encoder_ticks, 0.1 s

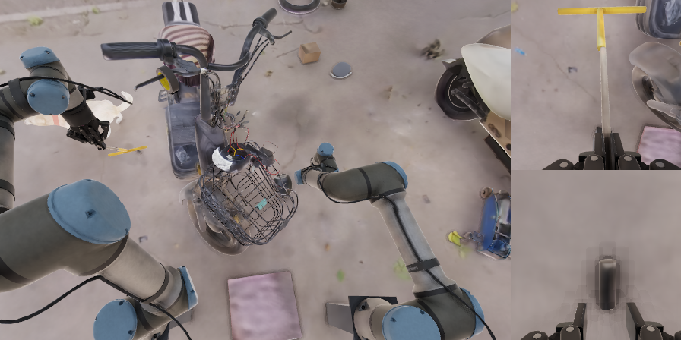R joints -75 -181 -58 -30 91 98, 741 -312 45, 0 0 -100, -99 -13 0, 37. L joints -60 -106 -83 -94 95 13, 525 556 711, -22 -6 -97, 29 -96 -1, 9. Camera 77 21 1467, 43 1 -90, 2 -100 0
1196,-7,1388,1704,3087,3162,37,1369,837,1105,973,3126,2191,9

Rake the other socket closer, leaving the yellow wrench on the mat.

1196,-7,1388,1704,3087,3162,37,1384,669,1217,1080,3111,2187,0
